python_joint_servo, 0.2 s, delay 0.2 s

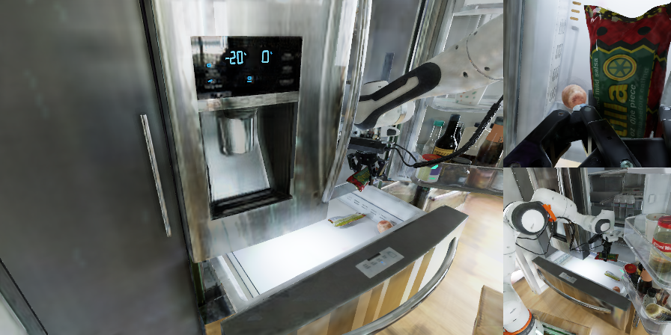R joints -23 24 -6 -102 2 120 65, 547 -301 307, -10 2 -100, 99 -8 -10, 44. Camera 268 547 747, 65 -63 -43, -70 -71 -2
arm.servo_j([-0.406, 0.415, -0.099, -1.778, 0.029, 2.096, 1.130])
arm.gripper.move(0.044)

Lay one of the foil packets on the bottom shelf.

arm.servo_j([-0.406, 0.613, -0.098, -1.390, 0.096, 1.922, 1.278])
arm.gripper.move(0.004)
